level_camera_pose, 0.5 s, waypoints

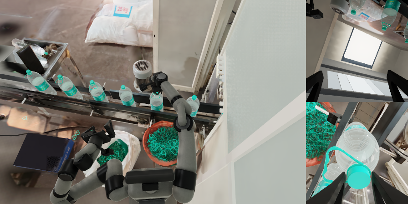R 15 932 689, -1 100 5, -31 -5 95, 36. L -246 735 348, 0 38 93, -92 36 -15, 89. Camera 1273, -1 84 54, 100 1 0
R504733422499600505469495595036 L439684337500538593408536485089

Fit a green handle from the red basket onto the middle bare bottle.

R504738422500600503468497595000
